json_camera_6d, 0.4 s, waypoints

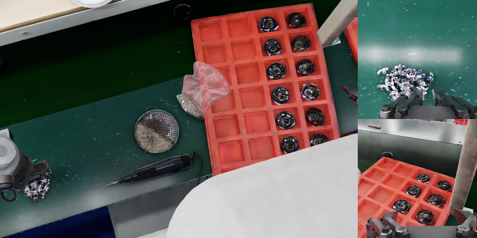R 416 -102 940, -49 -47 74, 79 -59 15, 89. L -349 150 1037, 0 24 97, 95 -30 7, 18. Camera 1084, 0 -23 -97
{"right": {"position": [0.416, -0.102, 0.940], "rotation": [-0.368, -0.656, -0.659, 0.793, -0.591, 0.146], "gripper": 0.089}, "left": {"position": [-0.349, 0.150, 1.037], "rotation": [-0.307, -0.925, 0.224, 0.952, -0.298, 0.071], "gripper": 0.018}}

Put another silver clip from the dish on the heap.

{"right": {"position": [0.416, -0.102, 0.940], "rotation": [-0.368, -0.656, -0.659, 0.793, -0.591, 0.146], "gripper": 0.089}, "left": {"position": [-0.194, 0.089, 1.038], "rotation": [-0.382, -0.900, 0.210, 0.924, -0.371, 0.090], "gripper": 0.018}}
